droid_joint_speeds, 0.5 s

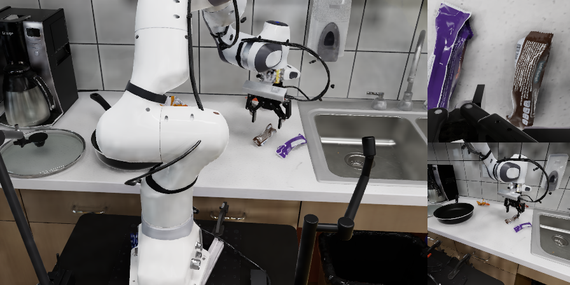R joints 4 30 -29 -115 23 139 -20, 551 -243 249, 0 1 -100, 37 93 1, 87. Camera -715 -143 950, 85 5 -52, 7 -100 1

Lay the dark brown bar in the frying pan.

[-0.01, 0.00, 0.01, 0.01, -0.01, 0.00, 0.01, 0.00]
